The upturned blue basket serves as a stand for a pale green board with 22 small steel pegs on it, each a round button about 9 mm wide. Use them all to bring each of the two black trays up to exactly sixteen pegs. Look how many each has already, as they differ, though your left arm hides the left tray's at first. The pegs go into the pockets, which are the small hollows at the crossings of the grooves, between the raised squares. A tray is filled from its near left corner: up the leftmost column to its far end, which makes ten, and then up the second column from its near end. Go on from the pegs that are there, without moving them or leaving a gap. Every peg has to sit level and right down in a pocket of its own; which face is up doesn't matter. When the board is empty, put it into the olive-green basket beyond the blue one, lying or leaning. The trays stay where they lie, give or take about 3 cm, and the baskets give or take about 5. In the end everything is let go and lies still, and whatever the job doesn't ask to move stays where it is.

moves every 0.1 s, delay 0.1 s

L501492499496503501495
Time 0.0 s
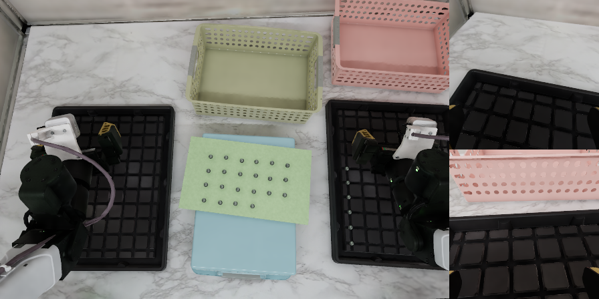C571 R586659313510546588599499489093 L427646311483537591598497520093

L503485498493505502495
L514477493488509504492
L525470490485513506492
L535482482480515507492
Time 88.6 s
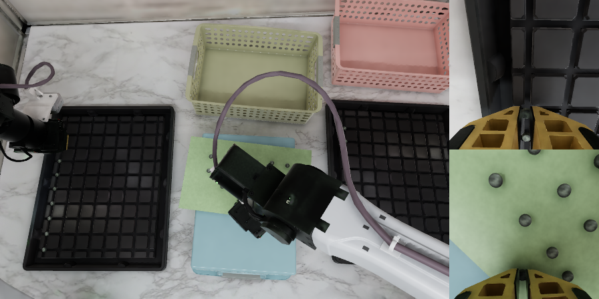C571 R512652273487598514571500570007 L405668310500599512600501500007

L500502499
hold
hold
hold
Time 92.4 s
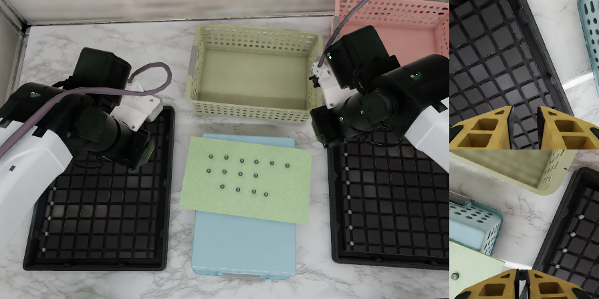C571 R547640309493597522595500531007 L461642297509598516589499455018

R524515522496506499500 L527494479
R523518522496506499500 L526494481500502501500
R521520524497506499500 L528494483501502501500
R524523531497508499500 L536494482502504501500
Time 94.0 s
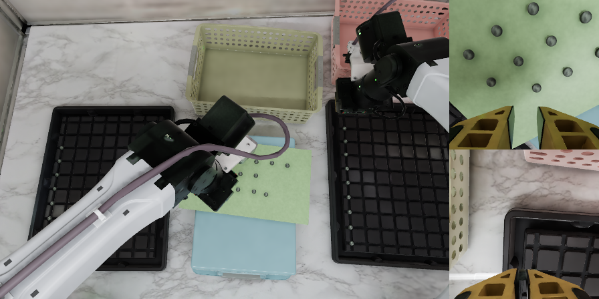C571 R565658328498598522600502503007 L496645283514598511574497433018

R509525502497506499500 L504508503504499501500
R509526501496506498500 L502511501503500502500
R510528500496506498500 L503514500503500502500
R511529500496506498500 L502516498502501503500
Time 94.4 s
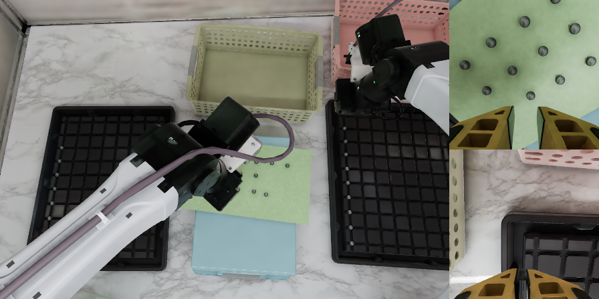C571 R565660329498597523600502500007 L498645283516598513573497432018

R511527499496505498500 L501515499502500503500
R510524499496504498500 L500512500502500503500
R509521499496503497500 L499510500502499502500
R509520499496503497500 L498509500502499503500
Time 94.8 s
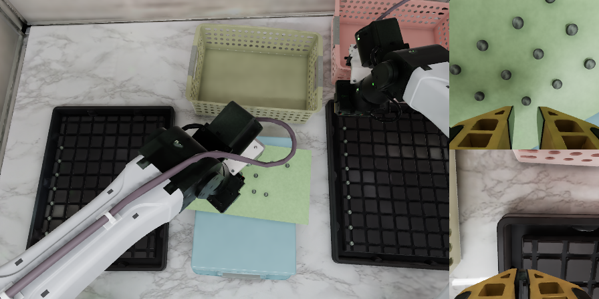C571 R566661329498597523600503498007 L498647283516598513573497432018

R509521498495503497500 L498509500502499503500
R509521498495503497500 L498509500502499503500
R508518498496503498500 L498508500
R506509499498502498500 L498505501
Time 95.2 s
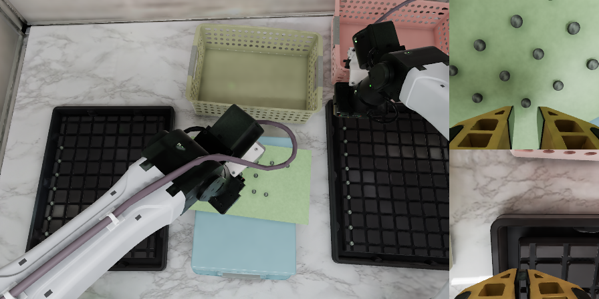C571 R567666329500598519600501496007 L498648283514598513572499431018

R503502500 L499501502
hold
hold
hold
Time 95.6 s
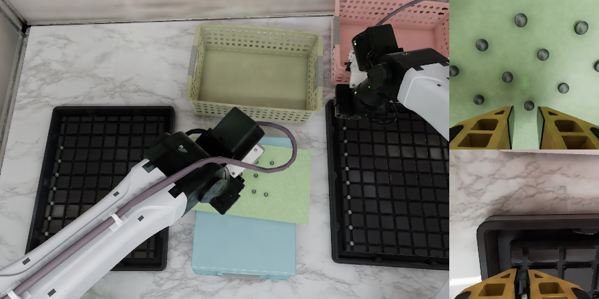C571 R568667329501598519600500495007 L498649283513598515573500432018

hold
hold
R499501500 L501502499
R500502500 L501503499
R500503500 L502505498
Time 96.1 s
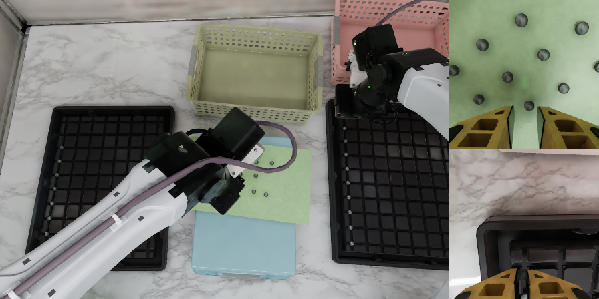C571 R568667329501598519600500495007 L498649283513598515573500432018

R500504500 L502506498
R501505499 L501506499
R501505499 L501506499
R502505499 L500505500
